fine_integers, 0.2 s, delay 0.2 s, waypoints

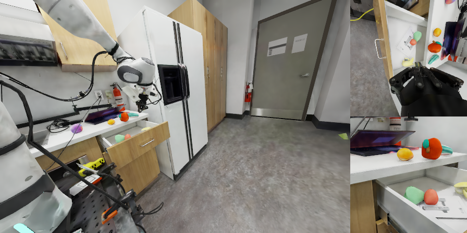R 261 -480 301, 60 4 -80, 80 5 60, 8. Camera -439 -182 449, 71 -63 -30, -69 -71 -13
26084,-48003,30063,17953,19218,6403,827

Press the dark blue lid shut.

36326,-50156,37295,18332,19166,5970,52
